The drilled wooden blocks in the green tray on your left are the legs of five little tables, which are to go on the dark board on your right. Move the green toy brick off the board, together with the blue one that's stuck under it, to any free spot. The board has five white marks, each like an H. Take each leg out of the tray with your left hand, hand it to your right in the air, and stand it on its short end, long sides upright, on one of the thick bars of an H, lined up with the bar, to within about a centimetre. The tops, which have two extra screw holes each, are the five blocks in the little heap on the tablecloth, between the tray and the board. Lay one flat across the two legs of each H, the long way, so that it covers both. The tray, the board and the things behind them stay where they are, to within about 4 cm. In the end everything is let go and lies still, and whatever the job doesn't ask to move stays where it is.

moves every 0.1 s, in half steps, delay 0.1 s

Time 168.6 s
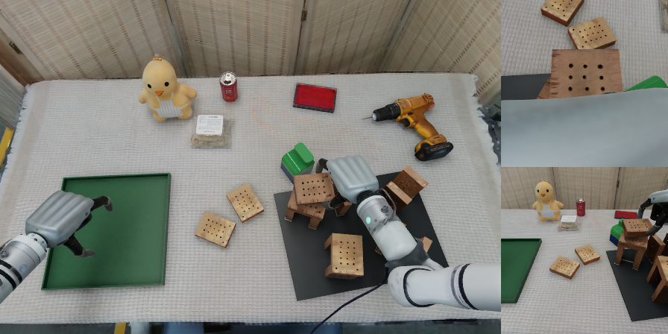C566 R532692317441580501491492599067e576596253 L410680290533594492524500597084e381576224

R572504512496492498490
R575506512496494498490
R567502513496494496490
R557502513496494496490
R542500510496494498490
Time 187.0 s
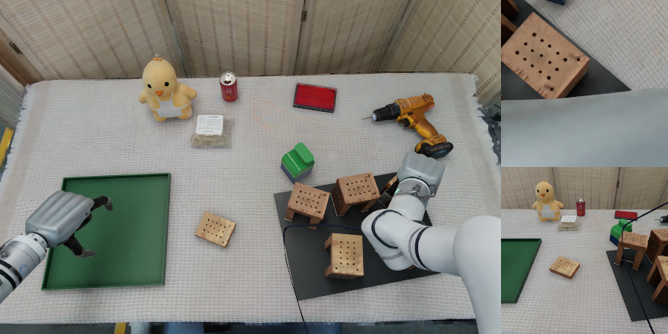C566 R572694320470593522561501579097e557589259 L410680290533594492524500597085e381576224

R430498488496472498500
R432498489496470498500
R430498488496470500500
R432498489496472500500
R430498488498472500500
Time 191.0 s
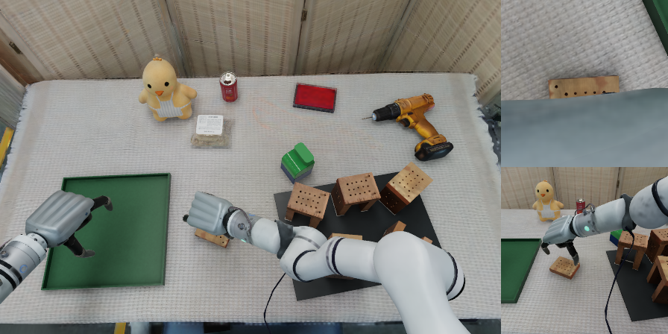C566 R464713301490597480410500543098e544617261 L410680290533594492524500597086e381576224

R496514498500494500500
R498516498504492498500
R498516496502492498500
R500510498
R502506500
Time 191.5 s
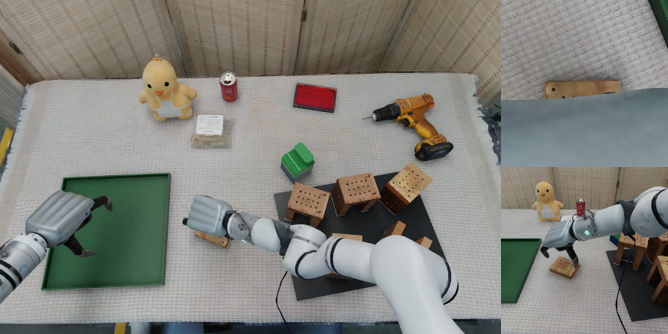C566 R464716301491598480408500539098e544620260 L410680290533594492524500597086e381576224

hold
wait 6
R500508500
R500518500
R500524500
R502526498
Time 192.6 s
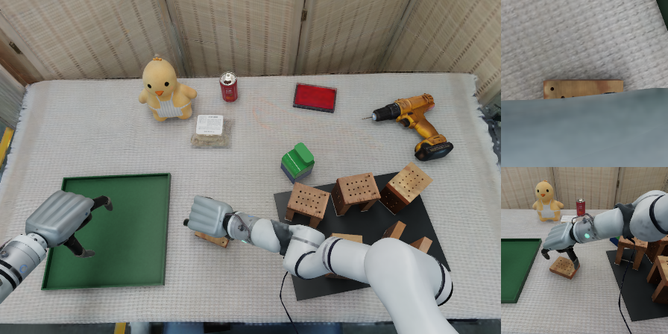C566 R464719301492598480408500539098e542622260 L410680290533594492524500597086e381576224

R502522500
R500518498
R500516500
R500514498
R502516498
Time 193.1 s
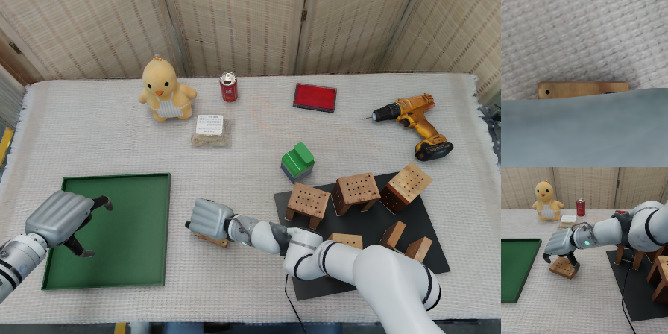C566 R464723301492598480408500538098e540626259 L410680290533594492524500597086e381576224

R500514498
R502510500
hold
hold
hold
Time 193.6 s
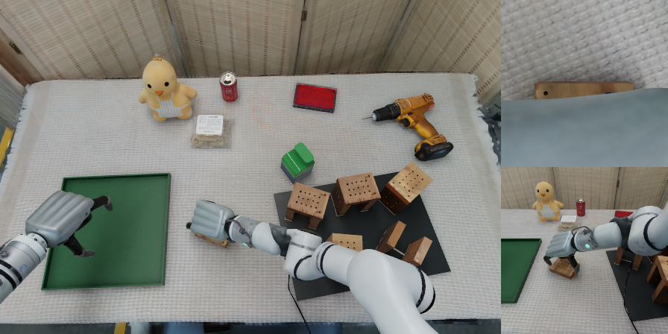C566 R464726301492598480408500538098e539627258 L410680290533594492524500597086e381576224

hold
R500500498500500500460
R500500498500500500460
R500500498500500500460
R500498502500502500460
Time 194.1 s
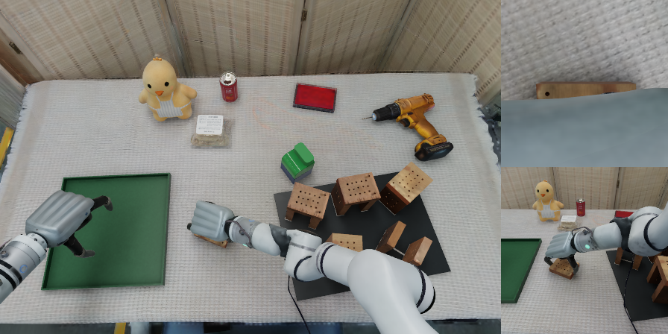C566 R464726300492598481407500538086e539627258 L410680290533594492524500597086e381576224

R500500500500502500460
R500488500
R500476502
R500452504
R504438504
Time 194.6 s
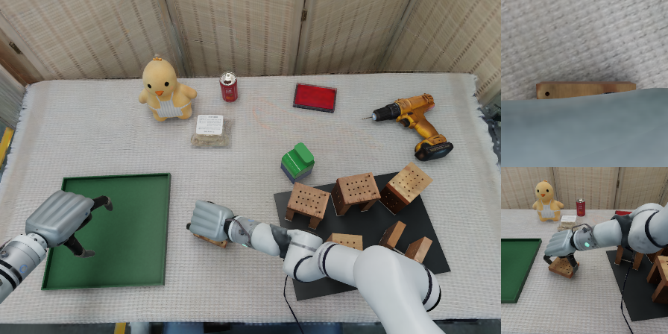C566 R464723300493598481408501538086e541625259 L410680290533594492524500597086e381576224

R508428502
R516430501500504502490
R520430499
R520430499496506502490
R520428503
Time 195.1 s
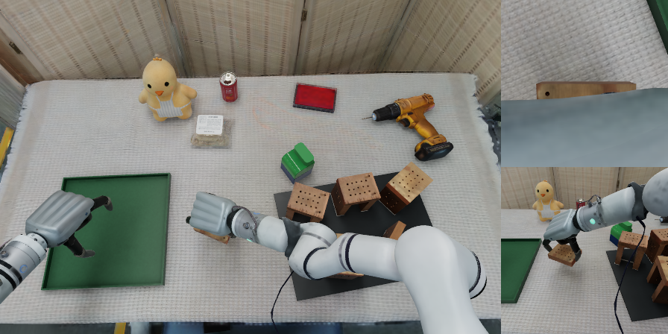C566 R467706300492598480408500540086e549611262 L410680290533594492524500597086e381576224

R522430501502504500490
R532446498
R540458498500504498490
R558478497
R566492495500504500490
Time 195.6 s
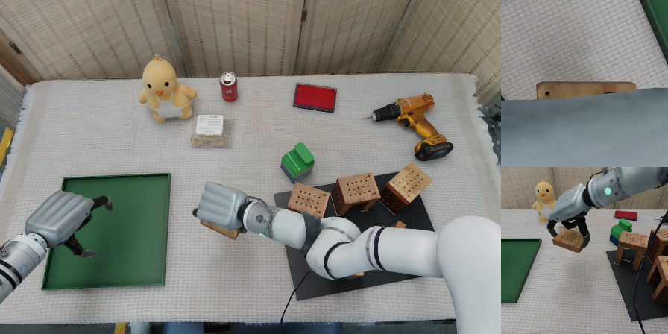C566 R475693299491598480409500542086e555597261 L410680290533594492524500597086e381576224

R573502492
R570498494502504500490
R570496496
R570498494
R572500494502502498490
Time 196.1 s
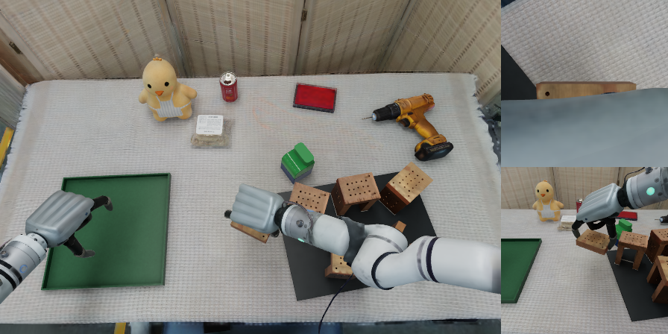C566 R492692297490597480411500546087e570595256 L410680290533594492524500597086e381576224

R570500496
R568498495502502500490
R574500494504502498490
R574502494
R572502494502502498490
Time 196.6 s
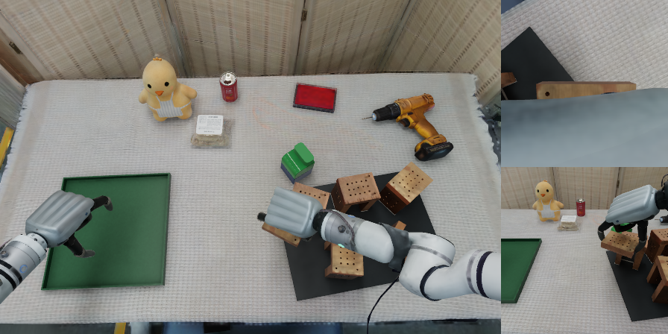C566 R510693295489597480412500548087e581593249 L410680290533594492524500597086e381576224

R572500496
R574500496502504498490
R574500496
R574500494
R572500496502502498490
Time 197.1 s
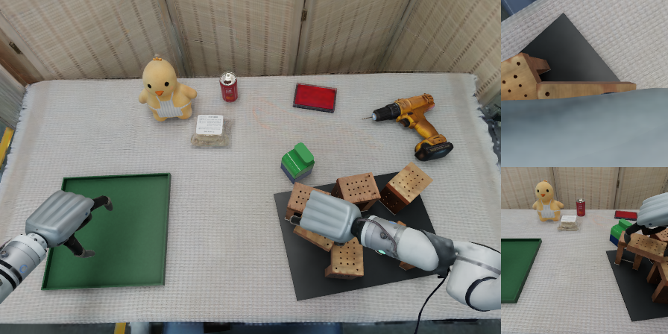C566 R527693293488597480414500550087e586590244 L410680290533594492524500597086e381576224

R574500496
R574500496502504498490
R574500494
R572500494
R572500494502502498490
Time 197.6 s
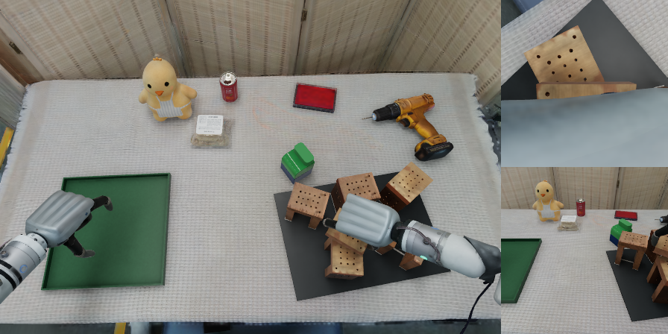C566 R545693291488597481415500553087e590589239 L410680290533594492524500597086e381576224

R572502494504504498490
R572502494
R572500494502504498490
R570500494
R564502493
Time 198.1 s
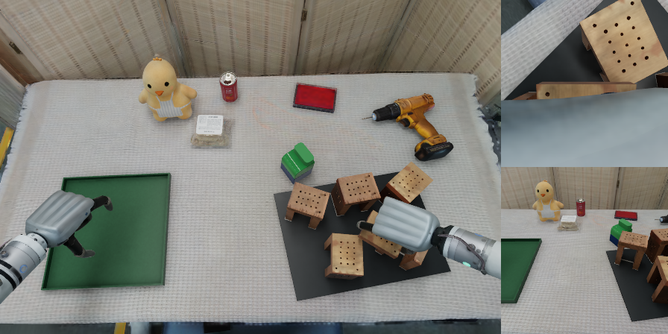C566 R563693289488598482417500555087e594591236 L410680290533594492524500597086e381576224

R556504495500502500490
R542502496
R534504498
R526508497
R522510497
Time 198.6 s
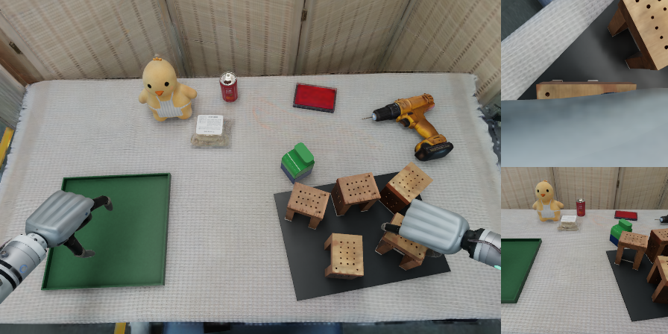C566 R575694288488598482418500557087e596595234 L410680290533594492524500597086e381576224

R518508499502502498490
R516506501
R510504503
R506506502
R504510502
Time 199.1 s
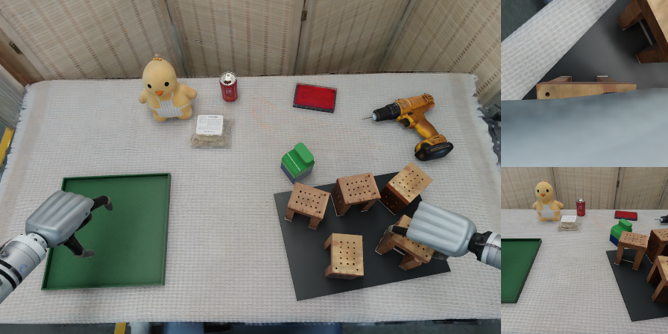C566 R579695287488598482418501557087e597598233 L410680290533594492524500597086e381576224

R506514502
R504510502
R502504502
hold
hold
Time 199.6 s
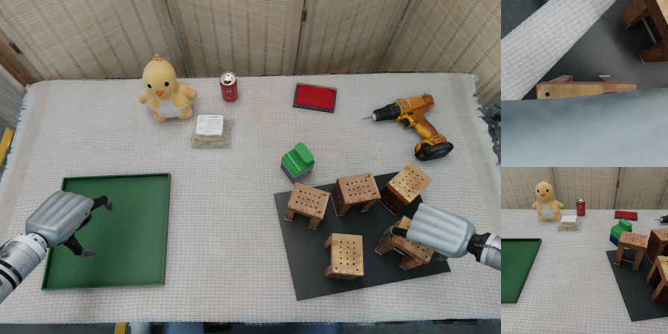C566 R580697287488598482418501557087e597600233 L410680290533594492524500597086e381576224

hold
R500506502
R500510500
R500514500
R502514502
R500516502
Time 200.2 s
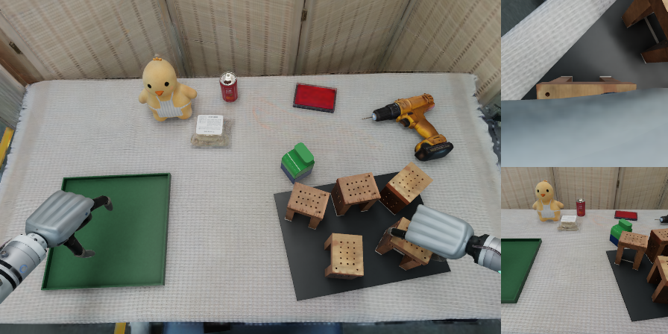C566 R580699287488598482418501557087e597602233 L410680290533594492524500597086e381576224

R500512502
R500510502
R500508504
R498506502
hold
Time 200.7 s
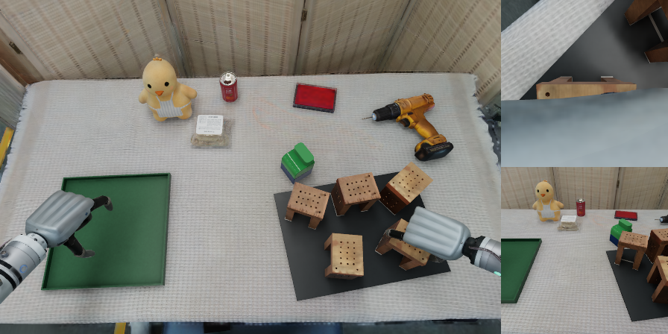C566 R580702287488598482418501557087e597605233 L410680290533594492524500597086e381576224

hold
hold
R500500502502500500521
R500500502502500500521
R500488500500500500518
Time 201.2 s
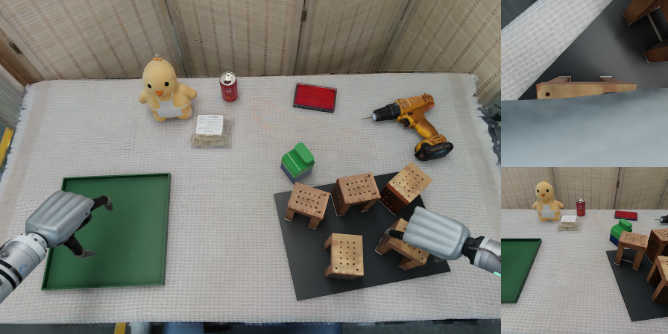C566 R580702287488598483418500557091e597604233 L410680290533594492524500597086e381576224

R500476502500500500505
R502454502
R502440500
R502436502
R502438500
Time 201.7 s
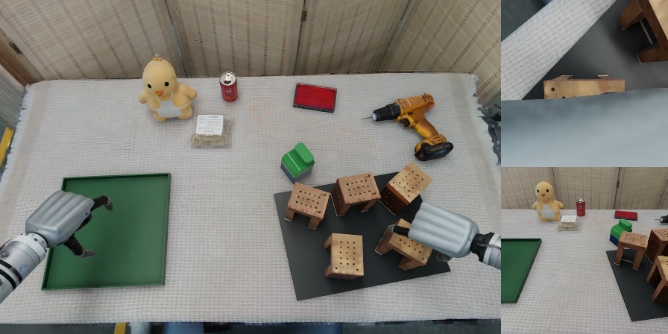C566 R580693287488598483418500558097e597597233 L410680290533594492524500597086e381576224

R502454500
R502468500
R500484498
R500492498
hold
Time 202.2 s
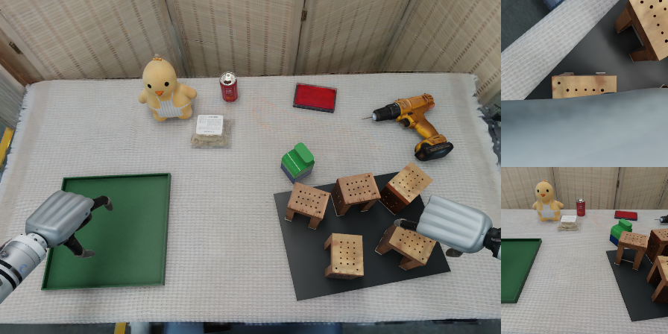C566 R580685288488598483418500558097e596589232 L410680290533594492524500597086e381576224

hold
hold
hold
hold
hold
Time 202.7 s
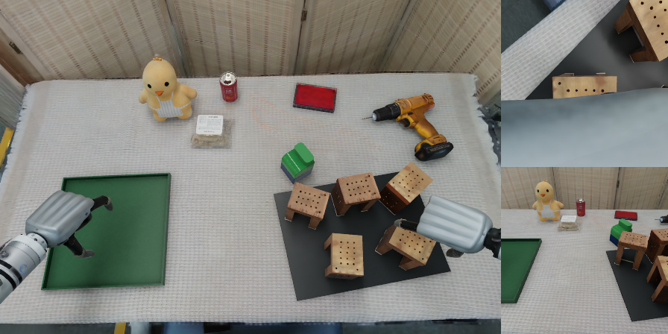C566 R580685287488598483418500557098e596589232 L410680290533594492524500597086e381576224

hold
hold
hold
hold
hold
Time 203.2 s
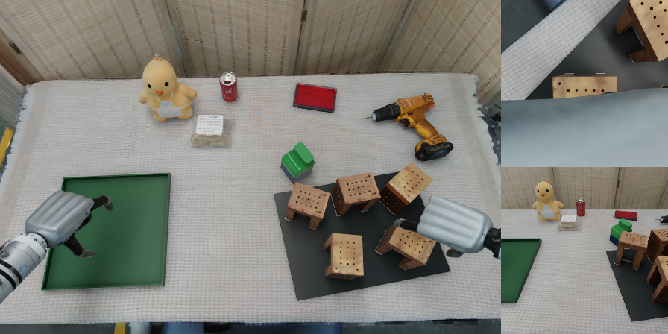C566 R580685287488598483418500557098e596589232 L410680290533594492524500597086e381576224

hold
hold
hold
hold
hold
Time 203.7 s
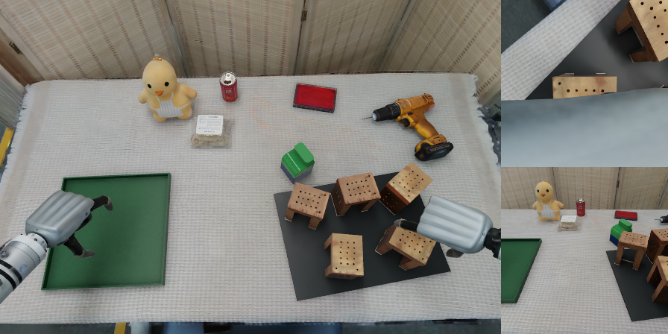C566 R580685287488598483418500557098e596589232 L410680290533594492524500597086e381576224

done
